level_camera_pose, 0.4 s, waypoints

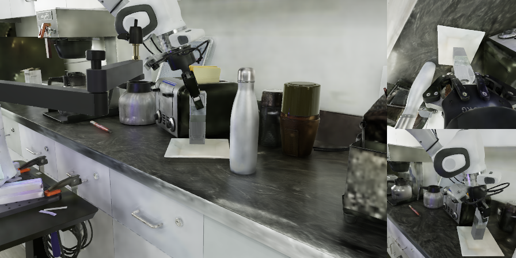R 14 184 999, 35 94 3, -8 -1 100, 47. Camera 332, 0 25 97, 100 0 0
R504546500535594503492499600047

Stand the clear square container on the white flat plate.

R504546500534594503492500600007
